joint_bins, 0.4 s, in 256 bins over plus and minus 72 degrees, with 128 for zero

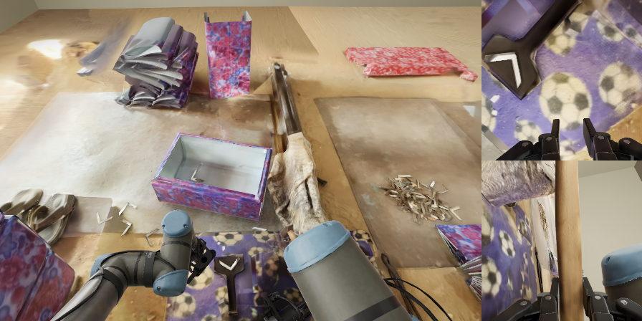R joints 19 -121 -132 -106 81 99, 144 -221 118, 50 -87 0, -15 -8 99, 28. L joints -91 -69 -150 -49 90 128, 254 208 115, 0 0 -100, -78 63 0, 30. Camera -80 52 1005, 68 -2 -73, -3 -100 0

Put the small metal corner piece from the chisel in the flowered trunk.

128 128 128 128 128 128 0 109 97 143 134 129 104 88
